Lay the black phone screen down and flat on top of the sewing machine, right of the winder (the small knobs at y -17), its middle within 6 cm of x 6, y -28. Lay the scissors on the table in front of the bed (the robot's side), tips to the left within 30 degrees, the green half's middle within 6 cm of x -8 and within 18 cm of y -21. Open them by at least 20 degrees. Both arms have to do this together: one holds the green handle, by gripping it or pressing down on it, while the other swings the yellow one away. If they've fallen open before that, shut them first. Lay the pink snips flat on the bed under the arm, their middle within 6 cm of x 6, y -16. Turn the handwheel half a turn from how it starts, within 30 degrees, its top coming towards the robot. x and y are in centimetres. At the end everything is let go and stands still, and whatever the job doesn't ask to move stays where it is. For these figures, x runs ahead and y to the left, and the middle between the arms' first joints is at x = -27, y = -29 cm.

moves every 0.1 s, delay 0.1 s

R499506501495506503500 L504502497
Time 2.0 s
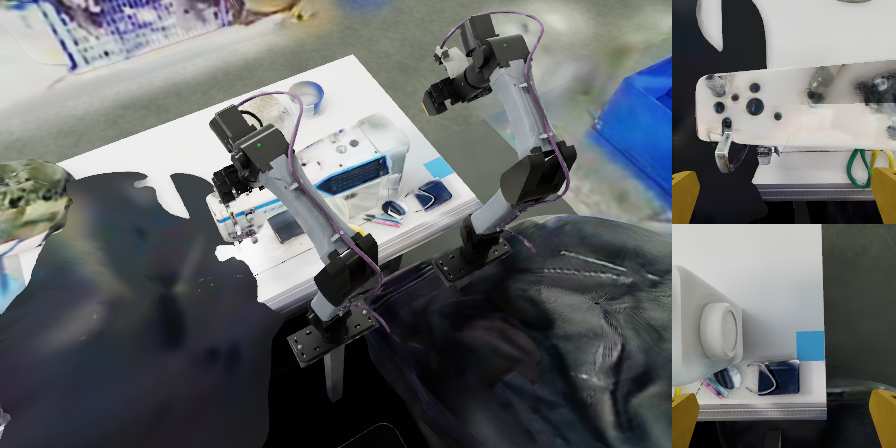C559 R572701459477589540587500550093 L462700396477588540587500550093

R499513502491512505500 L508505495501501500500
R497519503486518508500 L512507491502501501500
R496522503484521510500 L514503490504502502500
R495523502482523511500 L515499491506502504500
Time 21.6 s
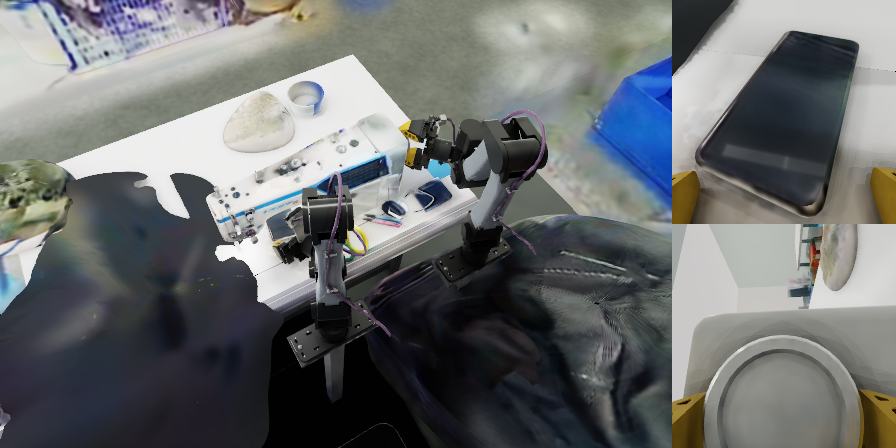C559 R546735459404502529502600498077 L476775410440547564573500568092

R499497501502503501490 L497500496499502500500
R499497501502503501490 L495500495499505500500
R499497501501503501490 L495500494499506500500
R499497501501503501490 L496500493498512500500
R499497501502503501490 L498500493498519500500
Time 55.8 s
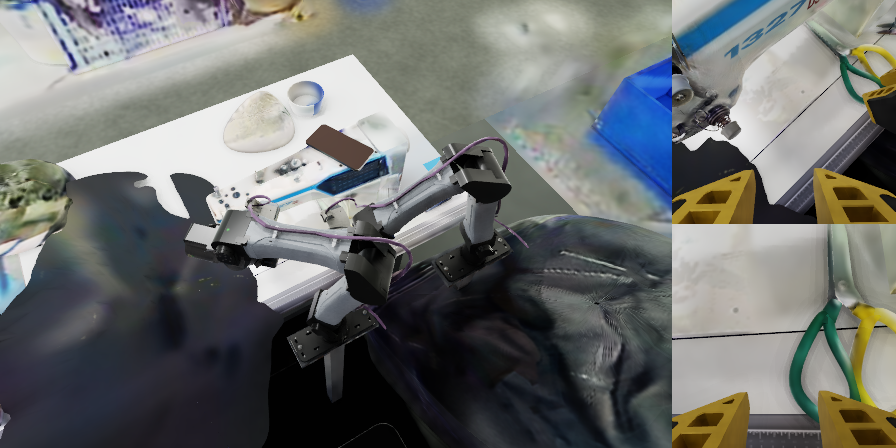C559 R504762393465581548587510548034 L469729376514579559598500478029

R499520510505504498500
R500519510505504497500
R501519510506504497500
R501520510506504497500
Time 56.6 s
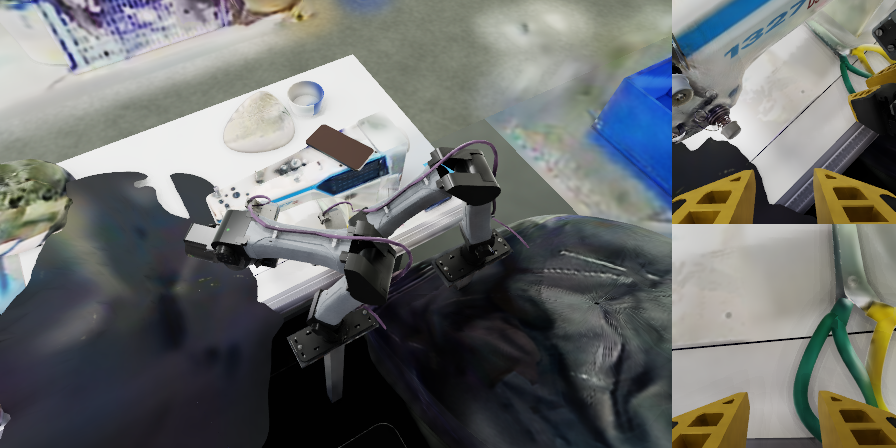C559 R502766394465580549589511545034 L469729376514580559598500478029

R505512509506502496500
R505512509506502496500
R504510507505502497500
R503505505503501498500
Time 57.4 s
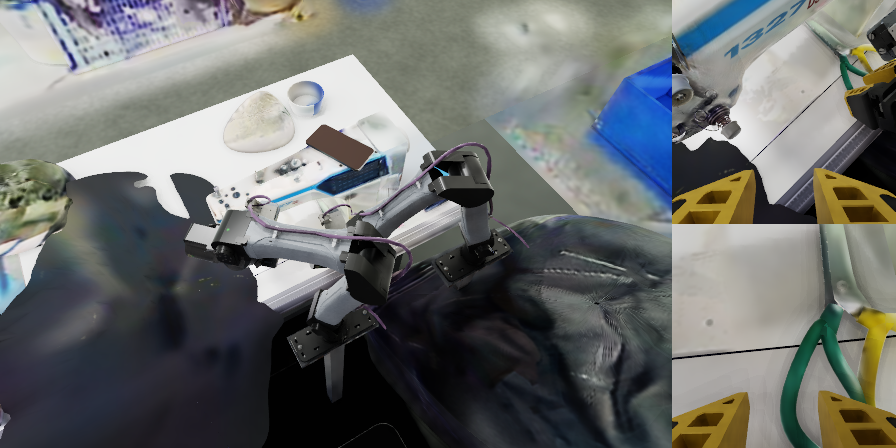C559 R503769397469579553590506544034 L469729376514580559598500478029

hold
R498501499500501500500
R495501500500502499500
R494500500
R491496499
R492496499499502501500
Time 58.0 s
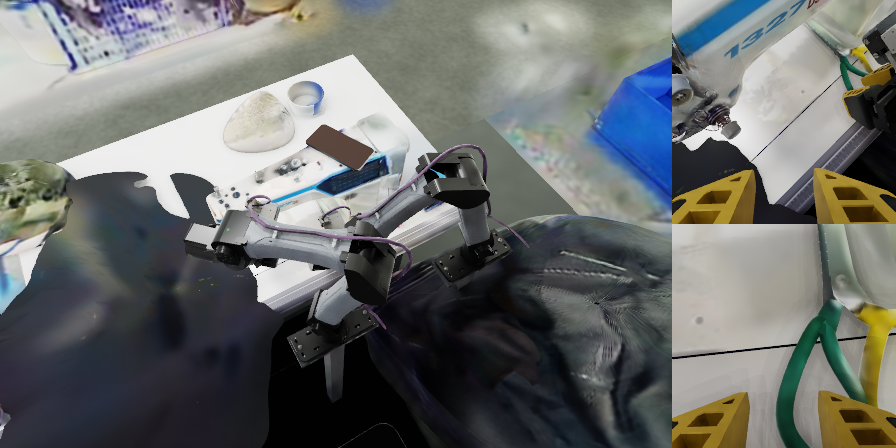C559 R503772397471579554590504543034 L469729376514580559598500478029

R494499499500501500500
R497504499500501498500
R498504499500501497500
R497501499
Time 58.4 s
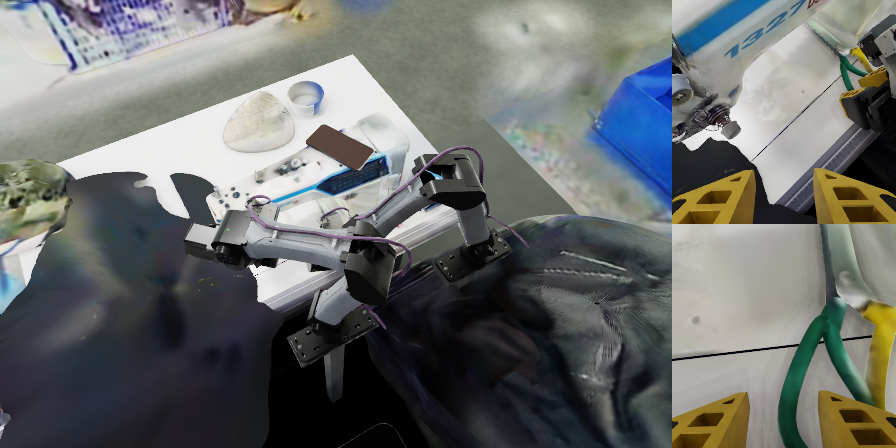C559 R504774397473579554591502542034 L469729376514580559598500478029

R497499499500500499500
R497500499500500498500
R498501499
R498502499
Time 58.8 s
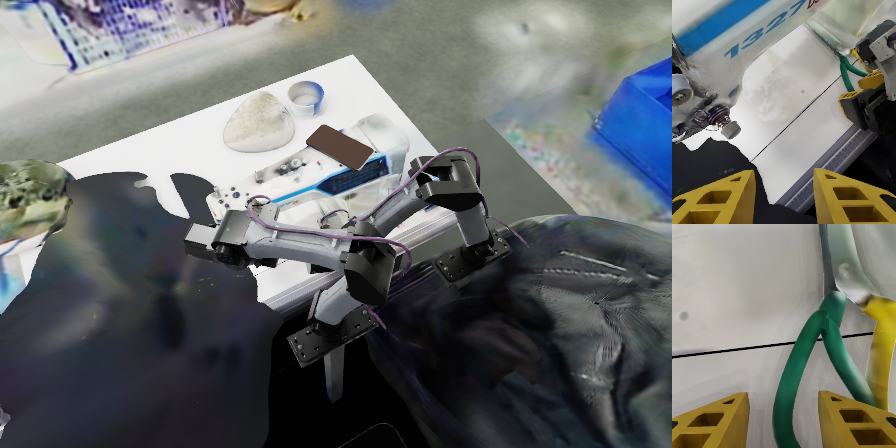C559 R504776397474579555591501542034 L469729376514580559598500478029

R497499499500500498500
R498500499
R498500499500500498466
R498500498499500498466
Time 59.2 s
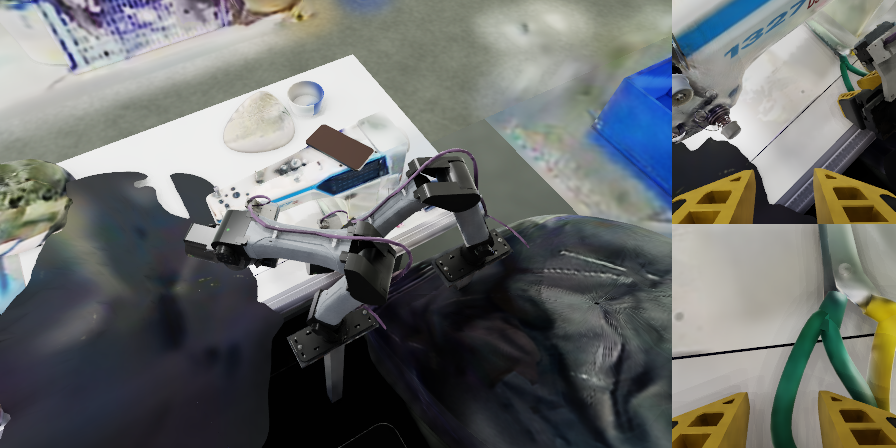C559 R504776398475579556591500541014 L469729376514580559598500478029

R498500497499500498486
R498501496498500498488
R498501497498500499488
R499500497498500500488
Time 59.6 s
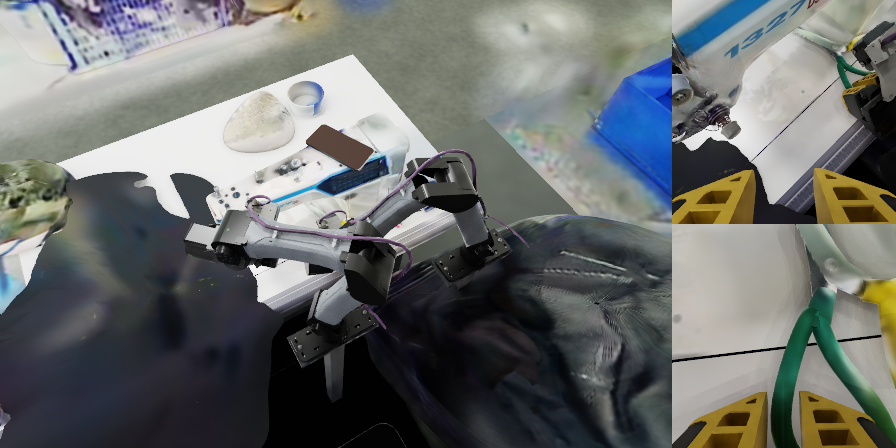C559 R503776398476579557591499541013 L469729376514580559598500478029

R499500497
R499500497
R499500497
R500500498
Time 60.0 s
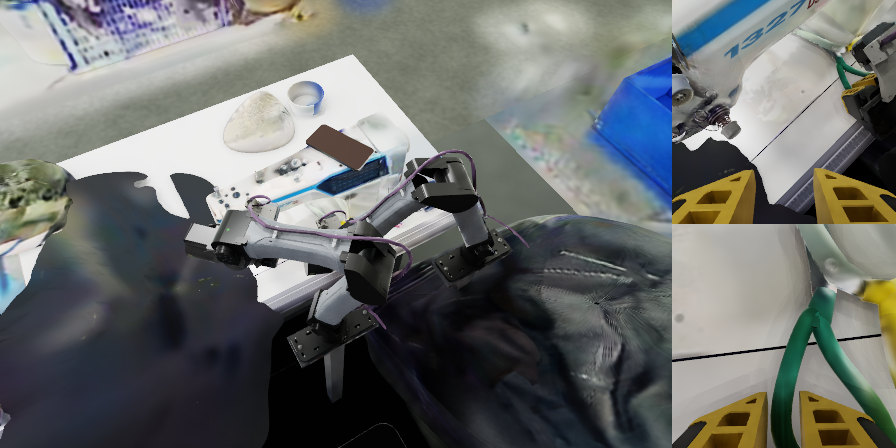C559 R503776397476579556591499541013 L469729376514580559598500478029

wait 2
R500495500
R500490501500501501490
R501485501501497501490
R501480500501494501490
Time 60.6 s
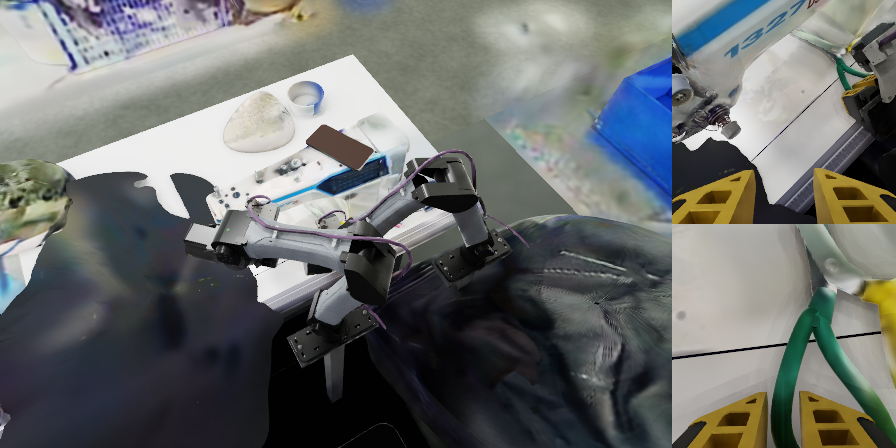C559 R503776397476580555591499541013 L469729376514580559598500478029

R502478499501487501490
R504476497501482502490
R505478497502478503490
R500481496502476505490
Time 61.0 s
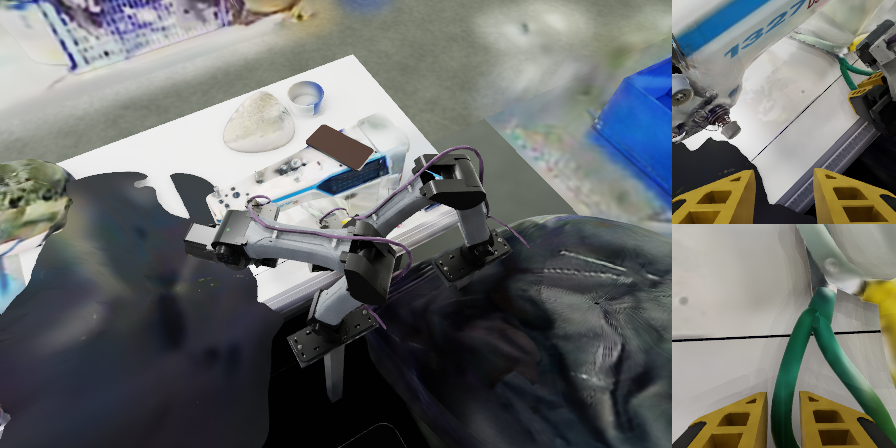C559 R507773396473582551585496552013 L469729376514580559598500478029

R496484494502475506490
R494484494501474507490
R492483494501474508490
R491482494501474509490
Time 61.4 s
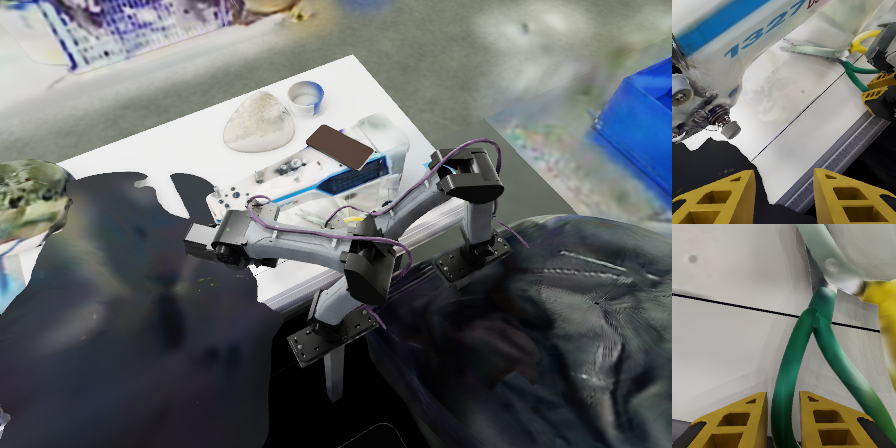C559 R510774394464583542571495570013 L469729376514580559598500478029

R490482494501475509490
R490482493501475509490
R490483492501474509490
R491483492500474509490
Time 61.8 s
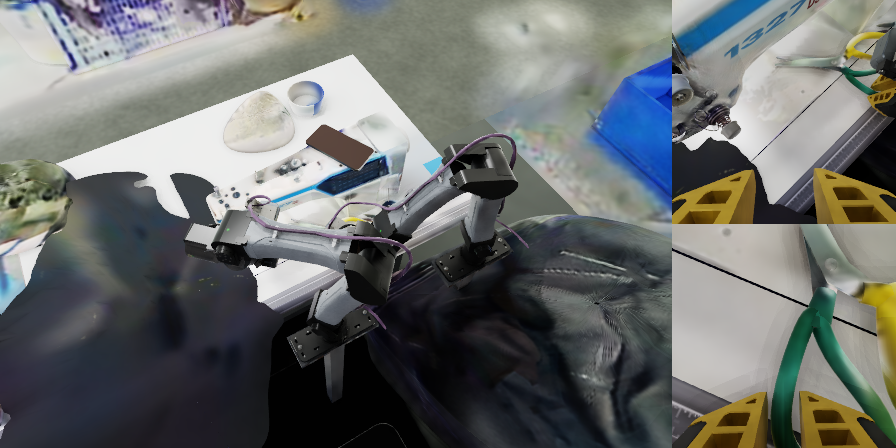C559 R511774393456584532554496584013 L469729376514580559598500478029

R492483491500473509490
R492483490500473510490
R493483489500473510490
R493484488499473510490
